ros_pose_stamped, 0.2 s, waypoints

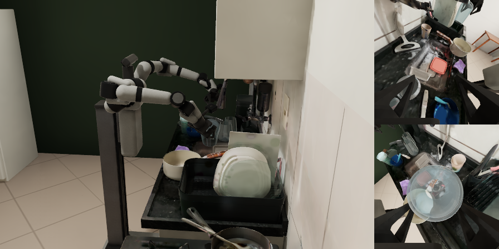R 426 -286 275, 30 62 -72, 76 -62 -22, 86. L 460 274 233, 15 -85 -50, -89 -33 31, 89. Camera 499 -1749 847, -10 93 -34, 99 11 0
right_pose: {position: {x: 0.4259, y: -0.2862, z: 0.2755}, orientation: {x: -0.855, y: -0.361, z: -0.281, w: 0.245}}
right_gripper: {position: 0.0859}
left_pose: {position: {x: 0.4600, y: 0.2741, z: 0.2331}, orientation: {x: 0.752, y: -0.429, z: 0.319, w: 0.386}}
left_gripper: {position: 0.0894}

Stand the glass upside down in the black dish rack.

right_pose: {position: {x: 0.4441, y: -0.3242, z: 0.2720}, orientation: {x: -0.883, y: -0.372, z: -0.236, w: 0.160}}
right_gripper: {position: 0.0791}
left_pose: {position: {x: 0.4920, y: 0.3206, z: 0.2230}, orientation: {x: 0.791, y: -0.471, z: 0.264, w: 0.287}}
left_gripper: {position: 0.0900}
